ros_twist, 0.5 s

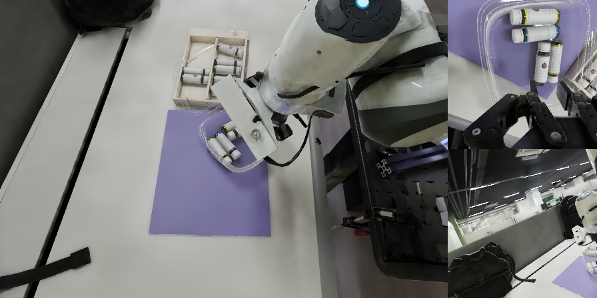R 402 38 100, 17 -26 -95, 56 -77 31, 33. Camera 452 351 566, 3 -45 -89, -100 -7 0

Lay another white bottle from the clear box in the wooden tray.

twist: {linear: {x: 0.000, y: 0.001, z: 0.001}, angular: {x: 0.00, y: 0.00, z: -0.01}}
gripper: {position: 0.032}
